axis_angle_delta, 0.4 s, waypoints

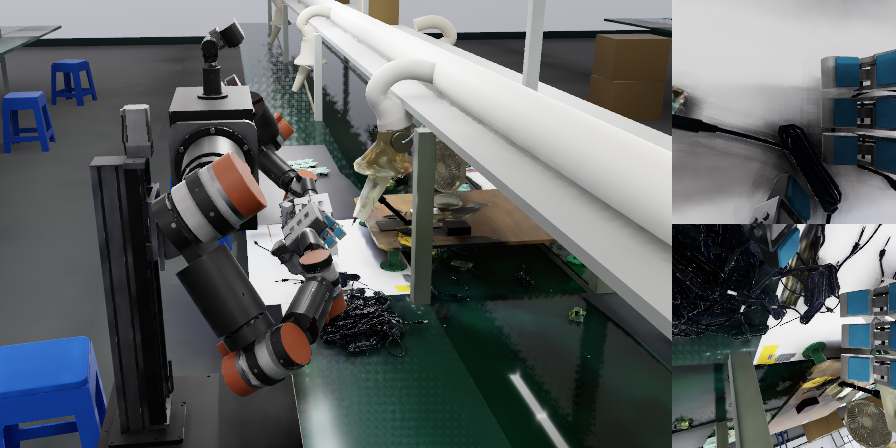R 246 -73 114, 64 10 -76, -35 -84 -40, 61, tips -100 -57 141, -113 -131 143, -88 -150 140, -61 -166 137. L 237 218 14, 13 9 -99, 49 -87 -1, 24, tips -101 69 134, -93 105 129, -65 118 126, -37 129 118. Camera 42 -1768 838, 13 93 -34, 99 -14 0

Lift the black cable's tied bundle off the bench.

right position: 0.0 0.0 0.0; gripper: 6.4; thumb: 0.0 -0.1 0.0; index: 0.0 0.0 0.0; middle: 0.0 0.0 0.0; ring: 0.0 0.0 0.0
left position: 0.1 0.0 -0.3; rotation: -0.40 -0.83 -0.39 0.1; gripper: 2.4; thumb: 0.0 0.0 0.0
